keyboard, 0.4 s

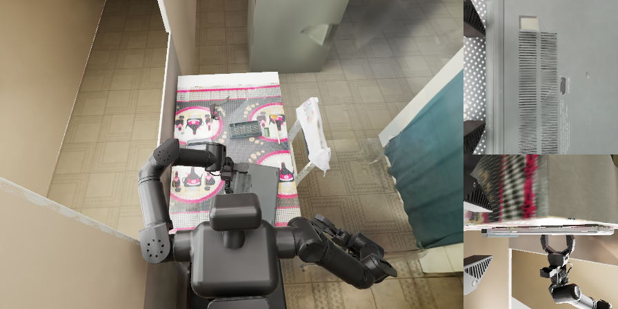R 404 1282 301, -76 0 65, 0 -100 0, 60. L -11 1307 499, 17 99 -3, -17 0 -99, 104. Camera 1301, -1 89 46, 100 1 0

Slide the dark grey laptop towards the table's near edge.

R> x1 L> d42 s8 k1 e2 l4 x1
